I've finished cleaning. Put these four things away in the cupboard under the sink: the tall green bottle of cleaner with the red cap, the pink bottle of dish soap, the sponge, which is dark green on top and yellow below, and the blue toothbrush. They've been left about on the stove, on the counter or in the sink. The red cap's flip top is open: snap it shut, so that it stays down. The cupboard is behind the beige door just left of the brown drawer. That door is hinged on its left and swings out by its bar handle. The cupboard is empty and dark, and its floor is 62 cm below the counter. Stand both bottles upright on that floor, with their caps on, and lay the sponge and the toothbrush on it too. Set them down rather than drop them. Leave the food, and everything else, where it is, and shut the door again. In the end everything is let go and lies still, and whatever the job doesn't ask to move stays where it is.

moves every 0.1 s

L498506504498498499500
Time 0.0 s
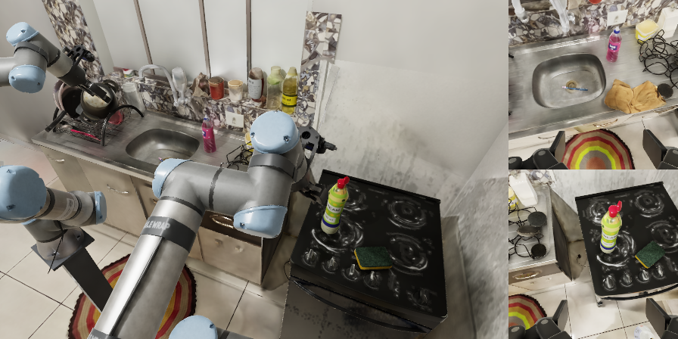C542 R526638381527587541582501443087 L356636504528586543582502443087

L494524516494494496500
L486552533486487492500
L477587549477479487500
L469623558468470483500
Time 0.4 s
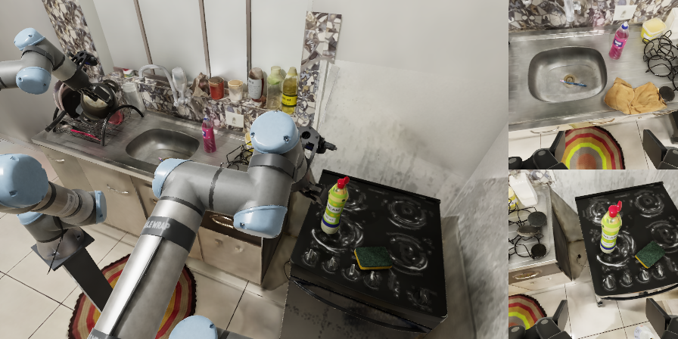C542 R526638381527587541582501443087 L353647511529588537587492451087

L474606547473474486500
L470631542467468484500
L478600527475476488500
L475628520467468485500
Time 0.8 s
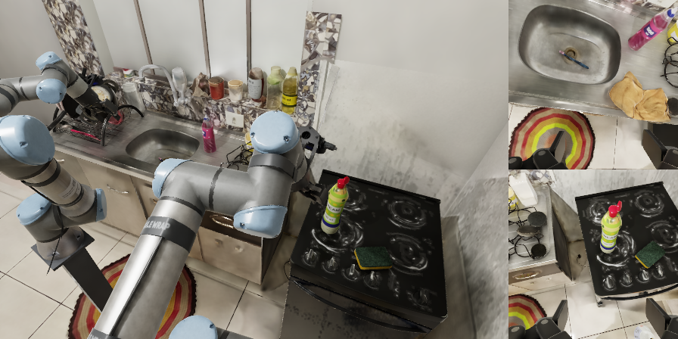C542 R526638381527587541582501443087 L346675522534592521593471478087

L481599512474475489500
L480629501466467486500
L485600497473475490500
L486627483465467487500
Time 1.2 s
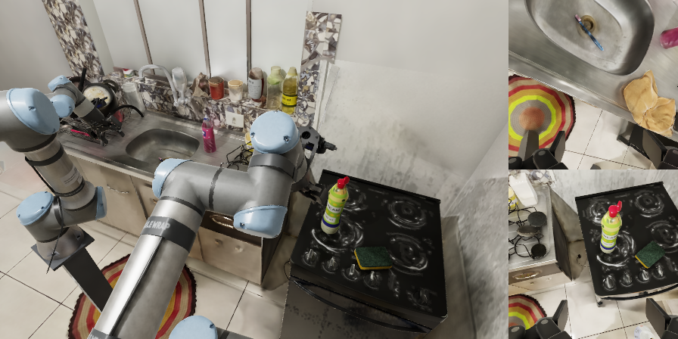C542 R526638381527587541582501443087 L341702524540591507591460509087

L491644464458461486500
L494619466465468489500
L502625449459464488500
L510619435456463488500
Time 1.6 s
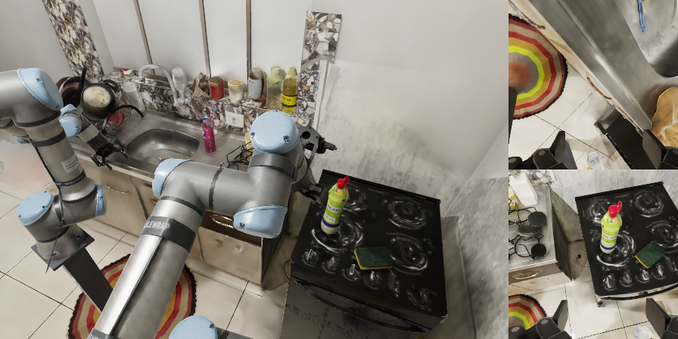C542 R526638381527587541582501443087 L339733516549587491579460547087

L510592445465470491500
L516586436463470491500
L521573435465472492500
L523562437467474493500
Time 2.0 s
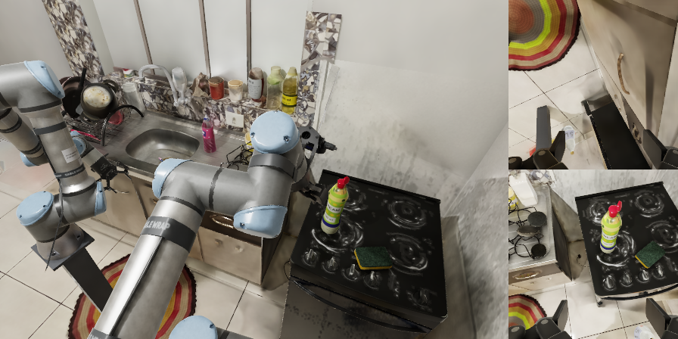C542 R526638381527587541582501443087 L343755501560578480560474576087

L520547448473479495500
L515530464482486496500
L509517478489492498500
L505508488494496499500
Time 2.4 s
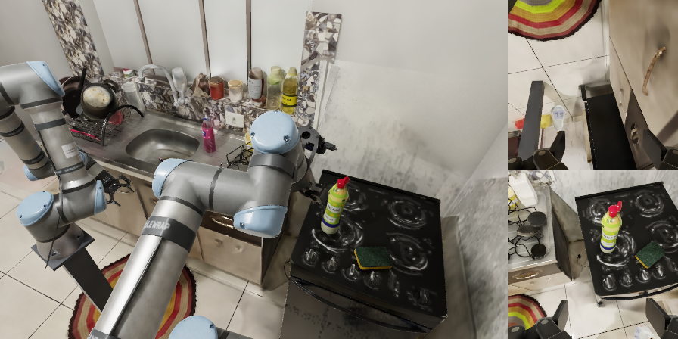C542 R526638381527587541582501443087 L347764491565571475548486587087

L502504494497498499500
L501502497
hold
hold
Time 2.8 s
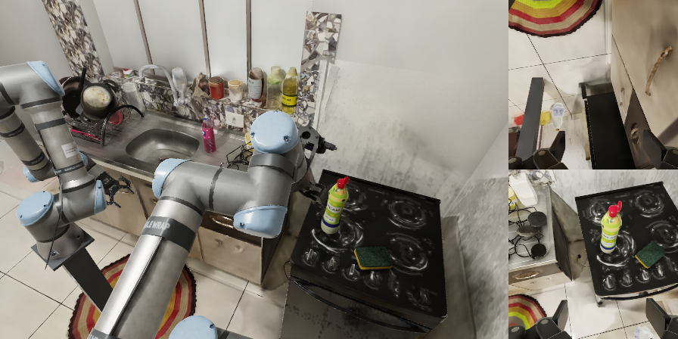C542 R526638381527587541582501443087 L347765490566571474547488587087

hold
hold
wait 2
L504504503502500499460
L508508505504499498460
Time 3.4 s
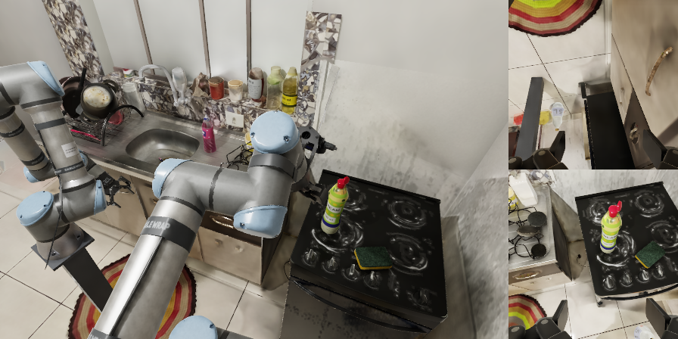C542 R526638381527587541582501443087 L347765490566570475546487588087

L511512507506498498460
L514514508507498497490
L515515509508497497460
L516516509508498497474
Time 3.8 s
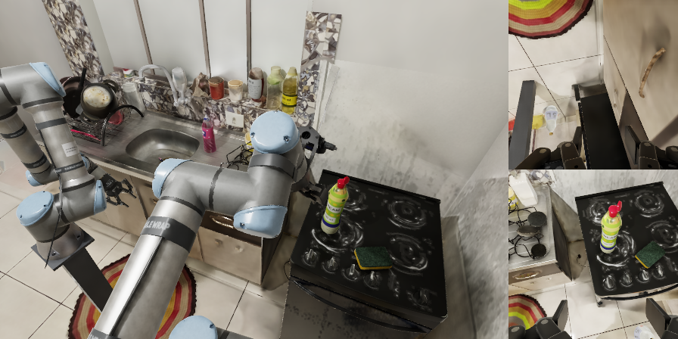C542 R526638381527587541582501443087 L350768492568570480544482588050

L516516509508497497488
L516516509508498497493
L516517509508497497500
L516516509508498497500
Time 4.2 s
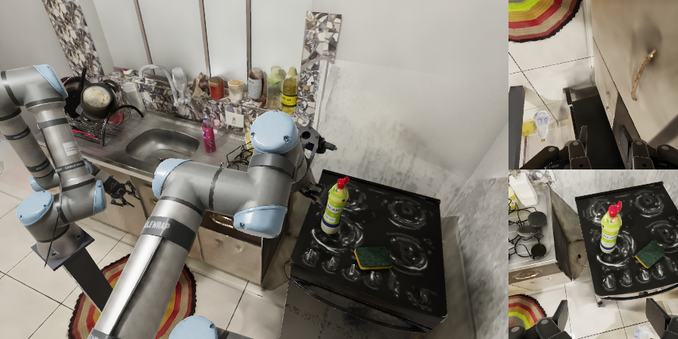C542 R526638381527587541582501443087 L354772495571570486542475587040

L516516509508497498500
L517516509508497498500
L517516509508497498500
L516516509508498498500
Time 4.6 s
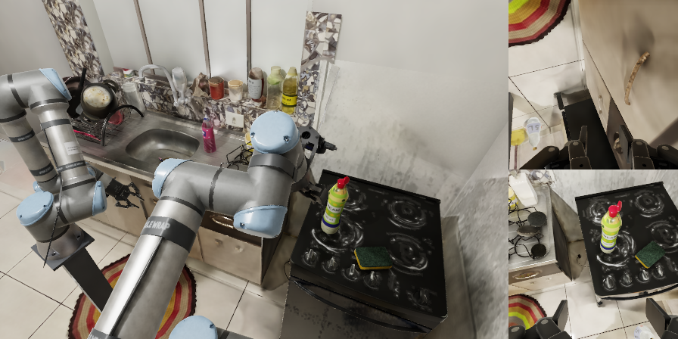C542 R526638381527587541582501443087 L357776497572569493539468586040

L516516509508498498500
L516516509508498499500
L516517510508497499500
L516516509508497499500
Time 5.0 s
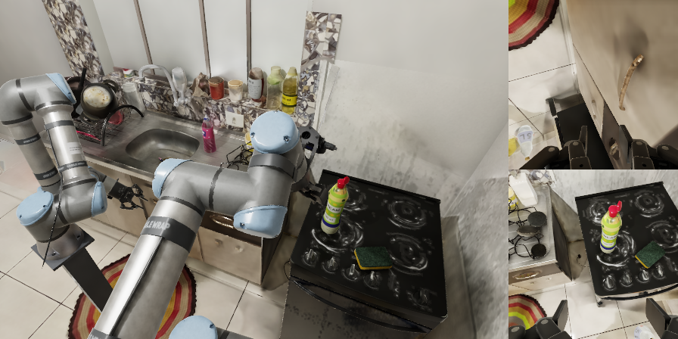C542 R526638381527587541582501443087 L361780499573568499537462585040

L516516510508497500500
L516516509508497500500
L516516509508498500500
L516516509508498500500
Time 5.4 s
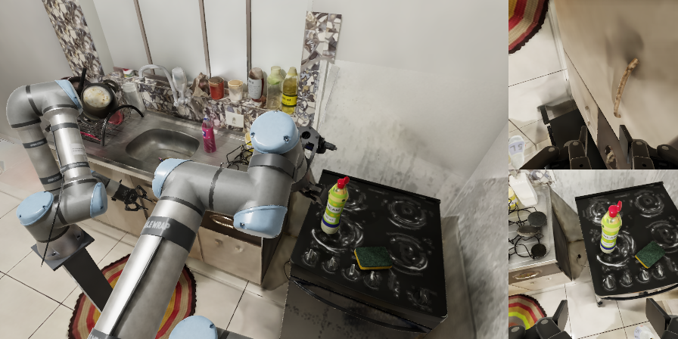C542 R526638381527587541582501443087 L365784502573568506535456583040

L513512507506498500500
L512511508505498500500
L511510507505499501500
L510510507504499501500
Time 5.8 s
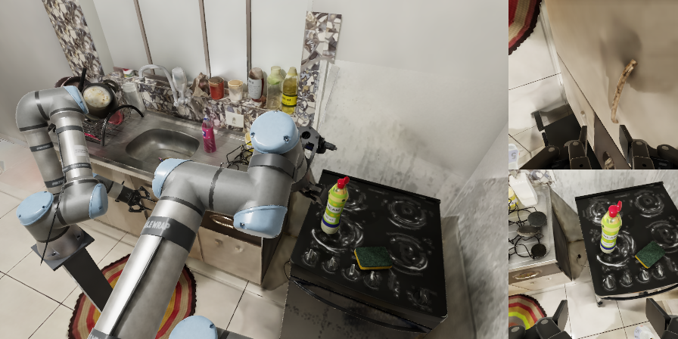C542 R526638381527587541582501443087 L368787503573568510533452581040

L510510507504499501500
L510510507504499501500
L509509507504499501500
L508508506503499501500
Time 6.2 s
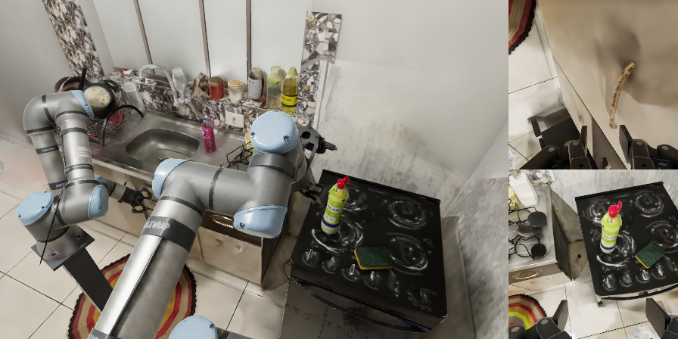C542 R526638381527587541582501443087 L370789505572568513533450580040

L507507505503499501500
L506507505
L506506505
L505506505
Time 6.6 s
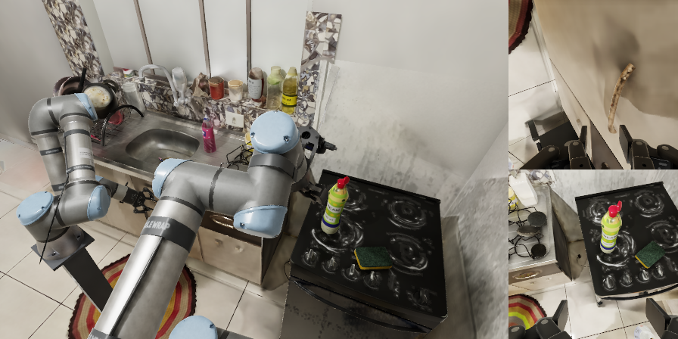C542 R526638381527587541582501443087 L371791506572568515533449579040

L505505504501500501500
L505504504
L504504503501500501500
L504504503
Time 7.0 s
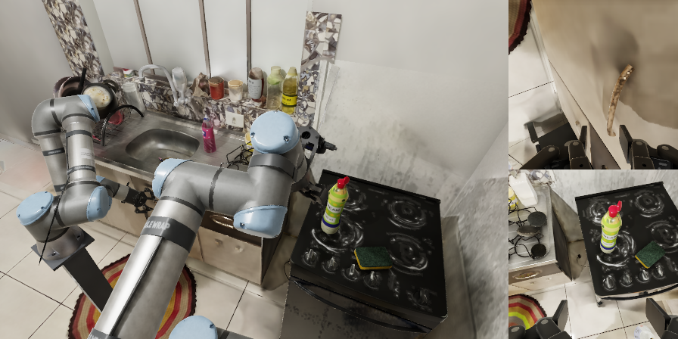C542 R526638381527587541582501443087 L372792507571568515533448579040

L503504503501500501500
L503504503
L503503503
L503503503501500501500
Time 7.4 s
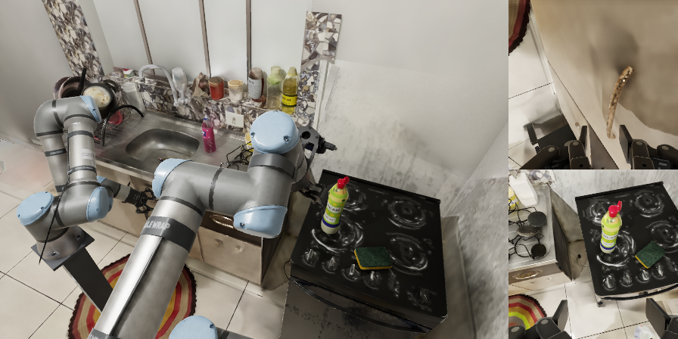C542 R526638381527587541582501443087 L373793508571569516533448579040

L503503502
L503503502
L503503502
L503503502501500501500
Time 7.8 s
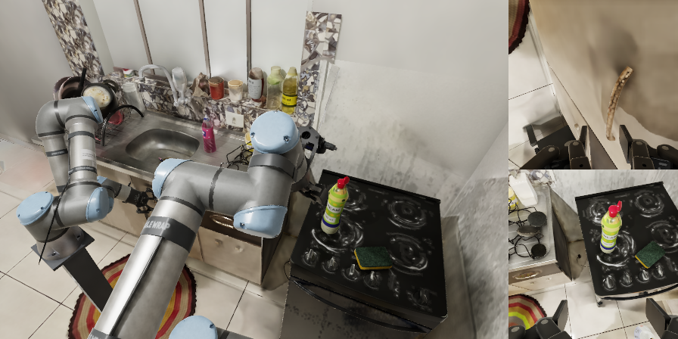C542 R526638381527587541582501443087 L374793508570569516533448578040

L503503503
L503503503
L502503502
L502502501
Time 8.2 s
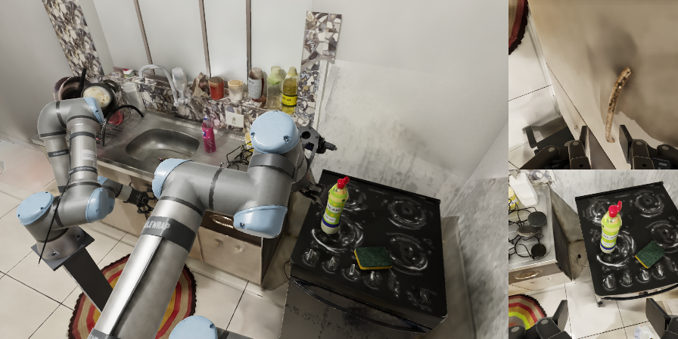C542 R526638381527587541582501443087 L374794509570569517533447578040

hold
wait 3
L500501501
L500502501
L500503501
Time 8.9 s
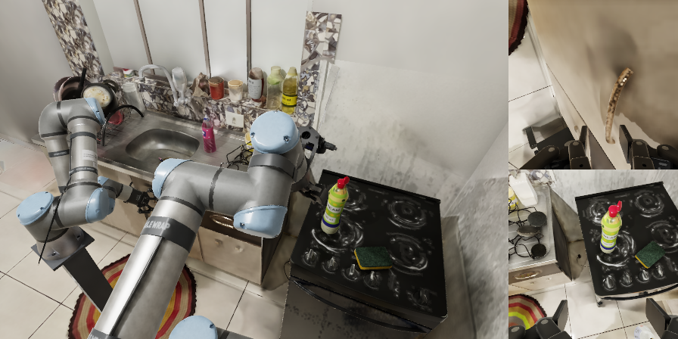C542 R526638381527587541582501443087 L375794509570569517534447578040

L501503501
L501504501
L501504501
L501504501
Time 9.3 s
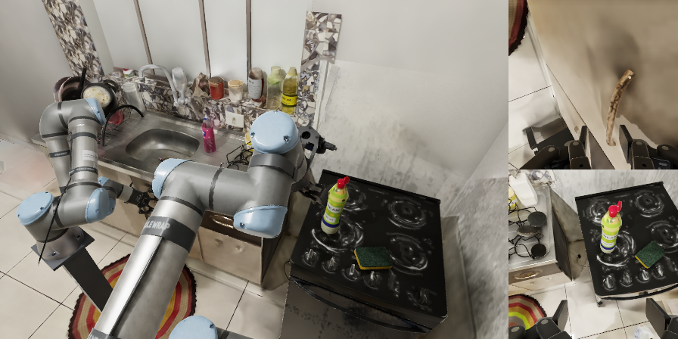C542 R526638381527587541582501443087 L375795509570569517534447578040

L501504500
L501503500
L501503500
L501503501
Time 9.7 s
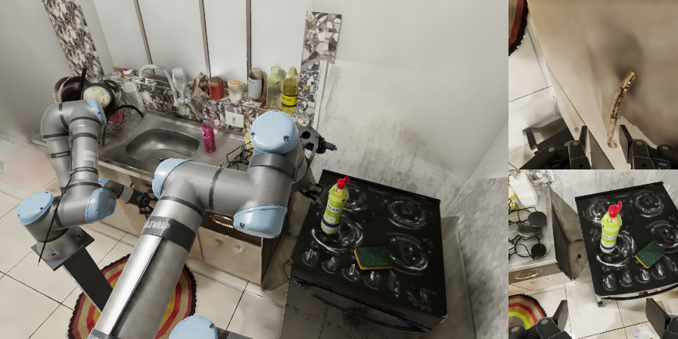C542 R526638381527587541582501443087 L375796509570569517534447578040

L501504501
L501504501
L501504501
L501504501
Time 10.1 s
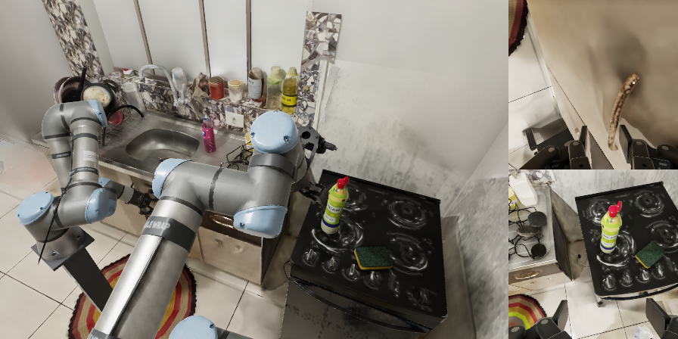C542 R526638381527587541582501443087 L375797510570569517534447578040

L501503501
L501503501
L501503501
L501503500
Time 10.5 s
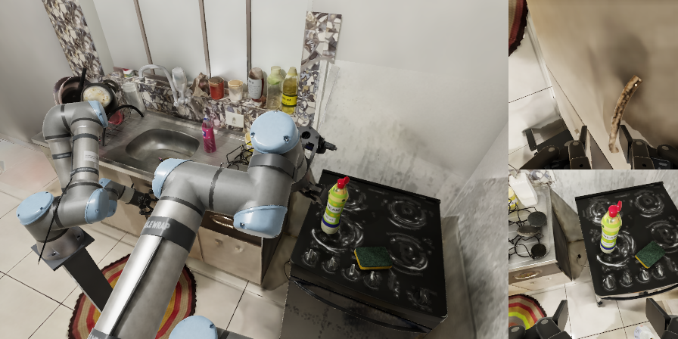C542 R526638381527587541582501443087 L376798510570569517534447578040

hold
hold
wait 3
L496500495500503500500
L493500490500507500500
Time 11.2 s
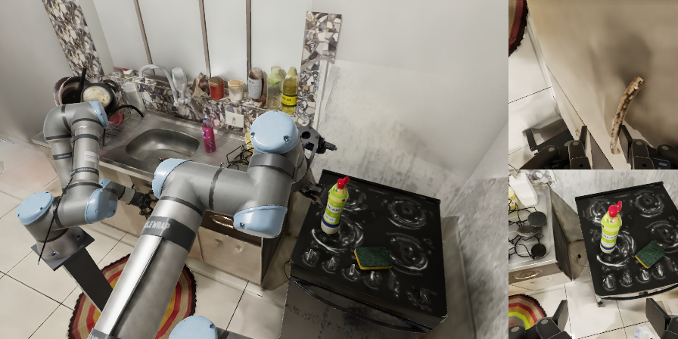C542 R526638381527587541582501443087 L376799510570569516534447578040

L489500486500510500500
L486499483500513500500
L485499481500514500500
L486499482500513500500
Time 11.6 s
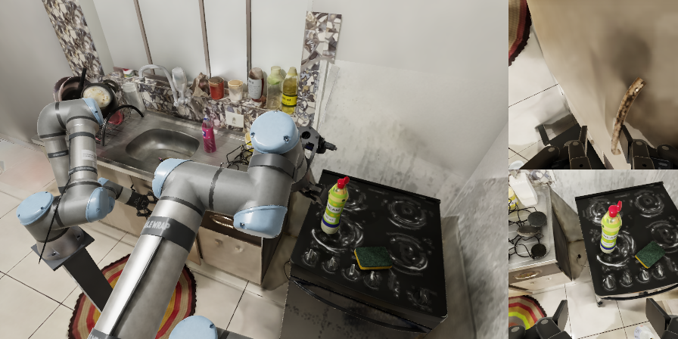C542 R526638381527587541582501443087 L373799506571569509542447574040

L485499482500514500500
L484499483500514500500
L483499482500515500500
L485499485500513500500
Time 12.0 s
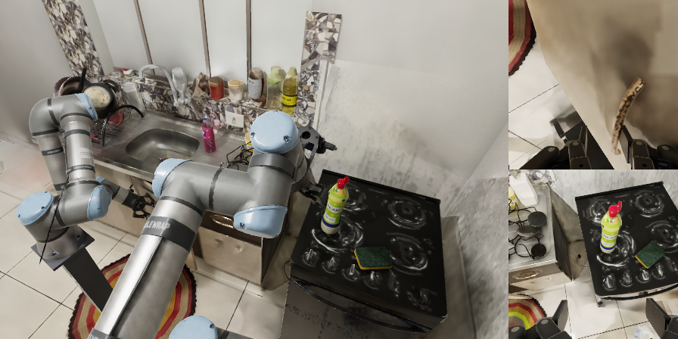C542 R526638381527587541582501443087 L369799502572570501550447569040

L484499485501512500500
L483499486501512501500
L481499486502513501500
L482499487502512502500
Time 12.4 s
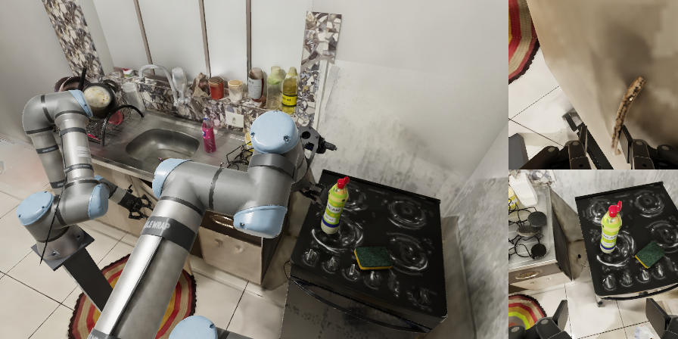C542 R526638381527587541582501443087 L366799498571570494557447563040

L481499487502512502500
L480499488503512503500
L479499488503512503500
L480499489503511503500
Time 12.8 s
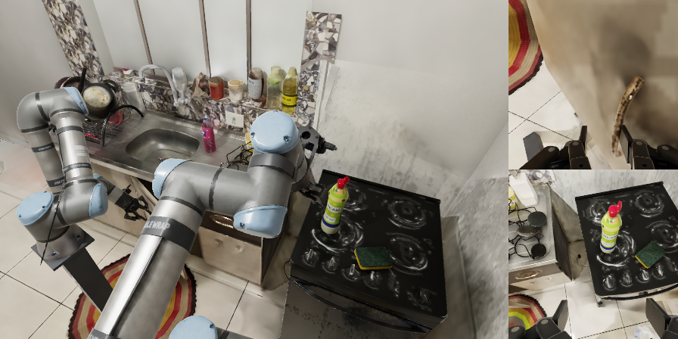C542 R526638381527587541582501443087 L361799495569572488564447555040

L480499489504511503500
L479499489504511503500
L478500489504511503500
L480500490504510502500
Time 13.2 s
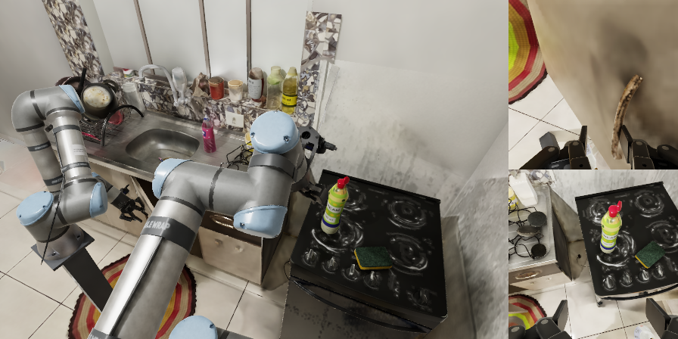C542 R526638381527587541582501443087 L356799492566574485570447548040

L479500491504511502500
L478500491504511502500
L477499491505511503500
L479499492504510502500
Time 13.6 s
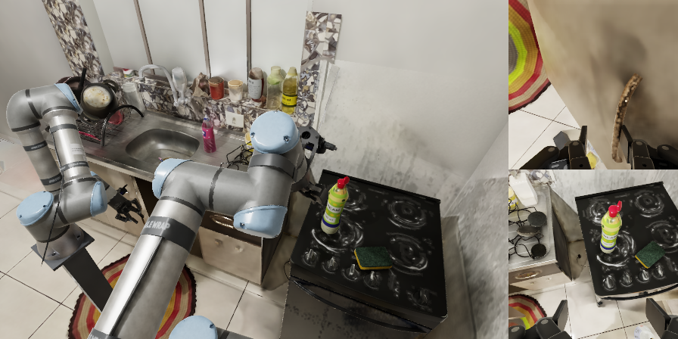C542 R526638381527587541582501443087 L351799490563575481575447539040

L478499493505510502500
L478499494505511502500
L476500494506511502500
L479500495505510502500
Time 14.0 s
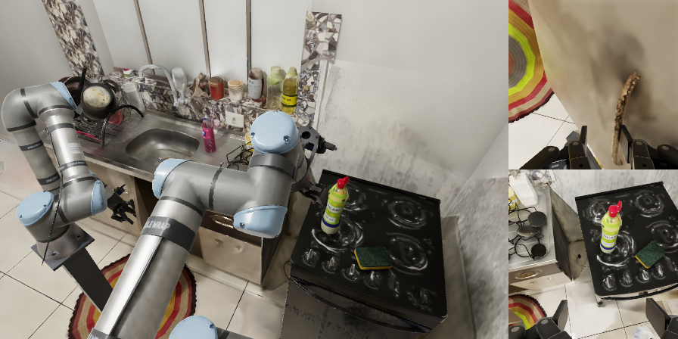C542 R526638381527587541582501443087 L346799489560577479579447530040

L479500496505510502500
L478500497505510502500
L477499497506510502500
L478499498506509502500
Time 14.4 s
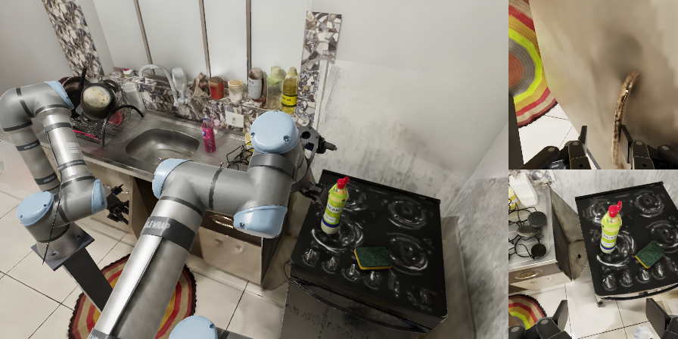C542 R526638381527587541582501443087 L341799488557579478582447521040

L477500499506509501500
L477500499507510501500
L476500500507510501500
L477500500507509501500
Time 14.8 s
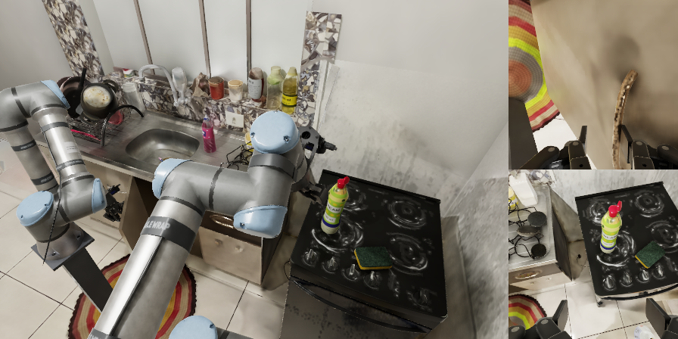C542 R526638381527587541582501443087 L336799488554581478584447511040

L477500501508509501500
L476500502509509501500
L476500503510509501500
L478500503509508500500
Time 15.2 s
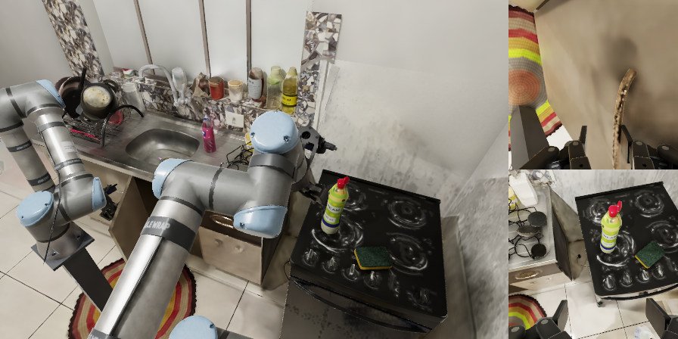C542 R526638381527587541582501443087 L330800488552583480585447501040

L478500503510508500500
L478500504510508499500
L478500505510507499500
L478500505510507499500
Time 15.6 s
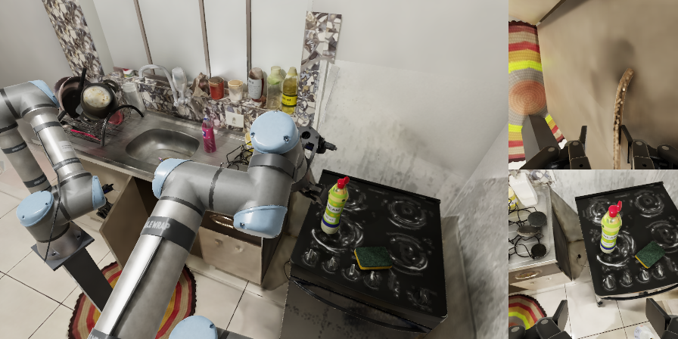C542 R526638381527587541582501443087 L325800489552584483584447491040

L479499505509506499500
L481499505509506499500
L483499505508505499500
L485499505508505499500
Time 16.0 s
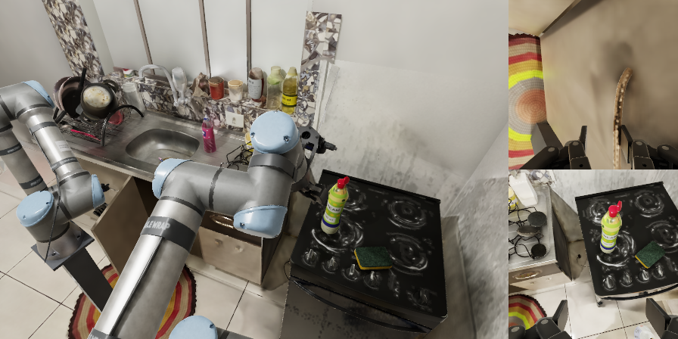C542 R526638381527587541582501443087 L321800490552585487583447483041

L486499505507504499500
L488499505507504499500
L490499504505503499500
L491499504505503499500
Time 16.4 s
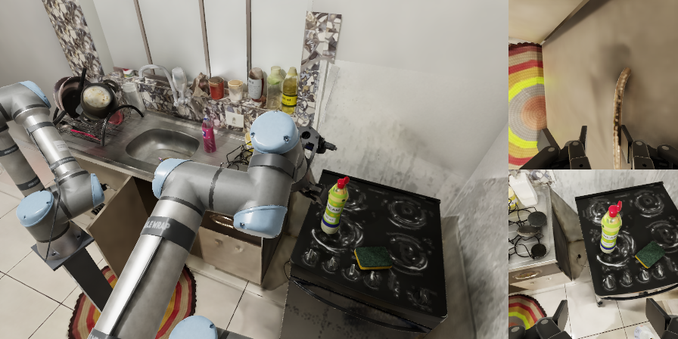C542 R526638381527587541582501443087 L318800491552585489582447478041

L491499504504502499500
L492499504504502499500
L492499504504502499500
L493499503504502499500
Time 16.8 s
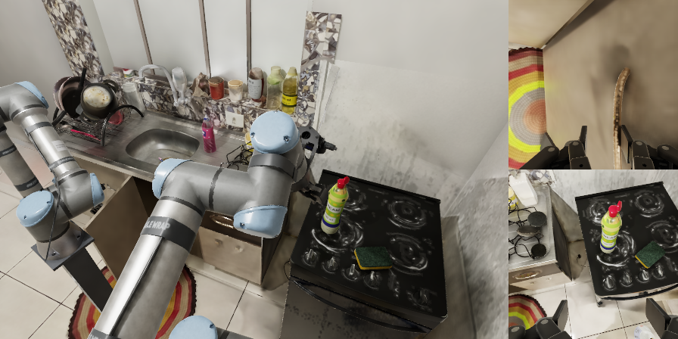C542 R526638381527587541582501443087 L316800492553585491581447474041

L493499503503502499500
L494499503503501499500
L494499503503501499500
L494499503
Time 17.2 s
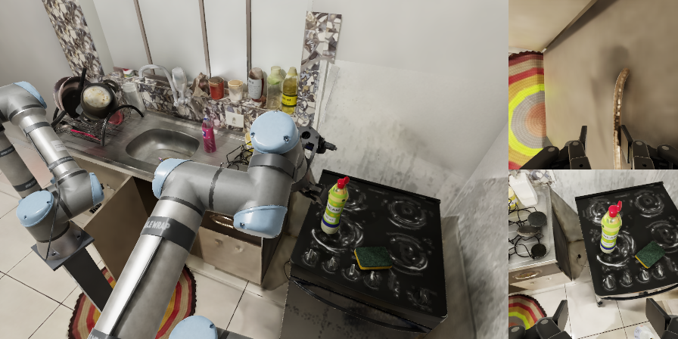C542 R526638381527587541582501443087 L315800493553584493580447472041

L495499503502501499500
L495499502
L495499502502501499500
L495499502
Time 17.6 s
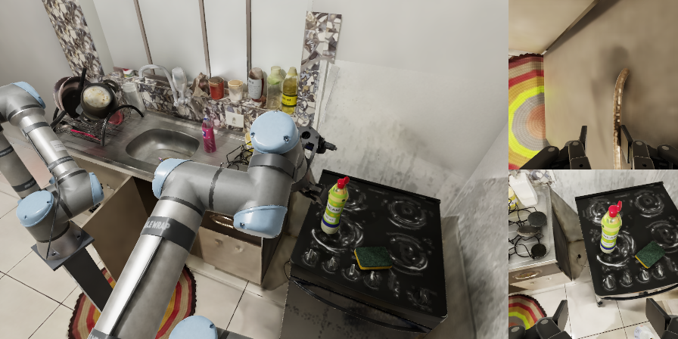C542 R526638381527587541582501443087 L314800493554584493579447471041

L495499503503501499500
L495499503
L495499503503501499500
L495499503
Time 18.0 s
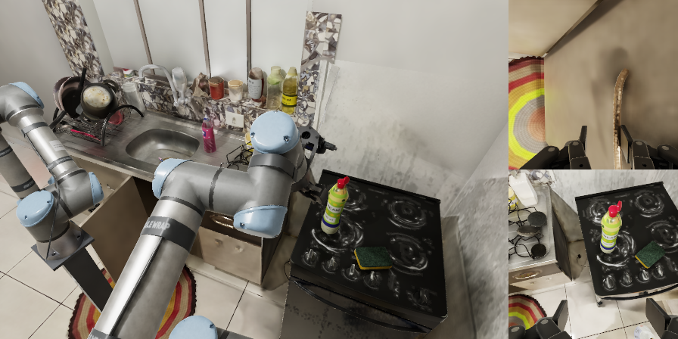C542 R526638381527587541582501443087 L313800494554584495579447469041

L496499502
L497499501
L498499501
hold
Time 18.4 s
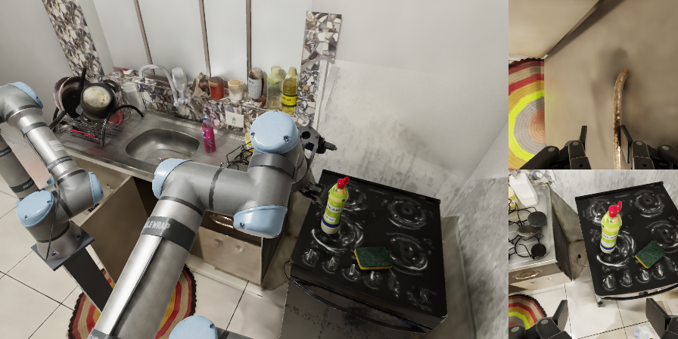C542 R526638381527587541582501443087 L312800494555584495578447468041

hold
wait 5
L498488501
L495475502
L489452504
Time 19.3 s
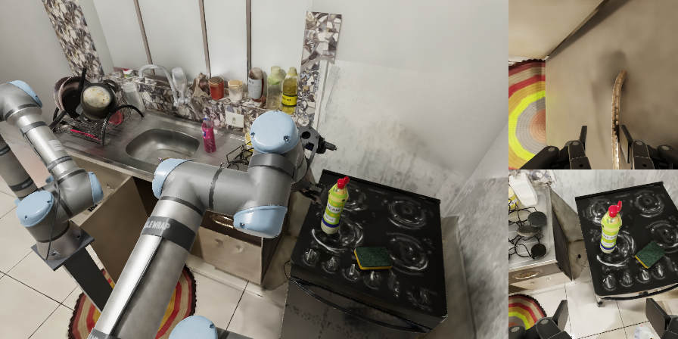C542 R526638381527587541582501443087 L311797495555584496579447468041

L484433505
L479420507
L476411508
L482430506
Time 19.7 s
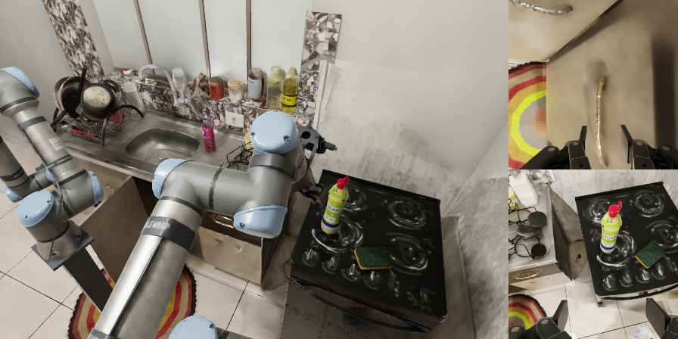C542 R526638381527587541582501443087 L307779497555584496578447468040

L483428508
L484425510500501501500
L490418515502501502540
L496411520504501504540
